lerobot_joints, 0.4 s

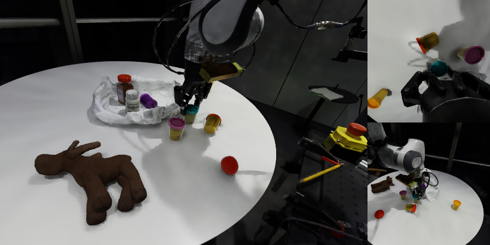R joints 1 31 1 -124 -2 157 15, 557 24 45, 0 0 -100, 20 98 0, 51. Camera 287 464 351, 45 -69 -57, -78 -61 13
{"j1.pos": 0.9, "j2.pos": 31.2, "j3.pos": 1.2, "j4.pos": -123.9, "j5.pos": -2.4, "j6.pos": 156.6, "j7.pos": 15.4, "grip.pos": 61}

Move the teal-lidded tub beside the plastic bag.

{"j1.pos": 0.7, "j2.pos": 26.0, "j3.pos": 1.5, "j4.pos": -125.8, "j5.pos": -2.1, "j6.pos": 153.4, "j7.pos": 15.2, "grip.pos": 13}
